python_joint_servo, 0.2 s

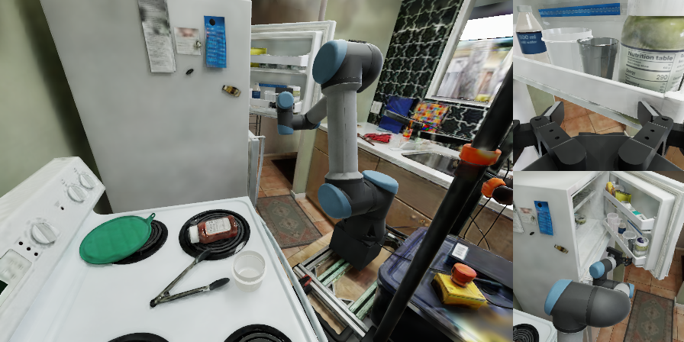R joints -194 -69 109 -204 -113 7, 686 -137 336, 76 -60 -26, -62 -78 0, 85. Camera -249 710 531, 72 -54 -45, -57 -82 6
arm.servo_j([-3.390, -1.197, 1.906, -3.563, -1.979, 0.114])
arm.gripper.move(0.085)

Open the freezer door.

arm.servo_j([-3.411, -1.182, 1.879, -3.550, -1.992, 0.119])
